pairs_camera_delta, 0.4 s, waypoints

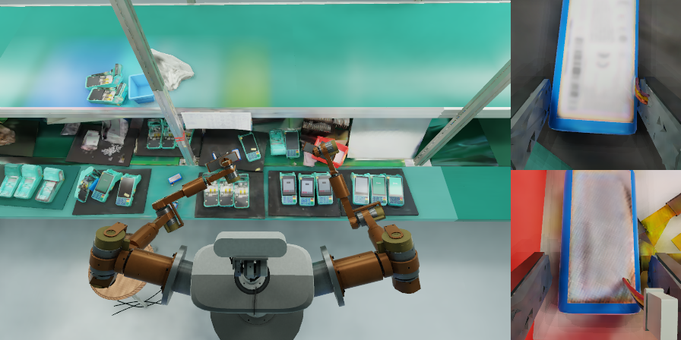R 343 -95 1488, 28 -6 96, 88 41 -23, 43. L -193 -48 1498, -25 -6 97, 88 -42 20, 38. Camera 1327, -1 -46 -89

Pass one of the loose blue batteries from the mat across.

R: position x=-1 y=-2 z=-4 rotation rx=-0.1 ry=-0.1 rz=+0.0 grip=+7 | L: position x=+0 y=-1 z=-2 grip=-11
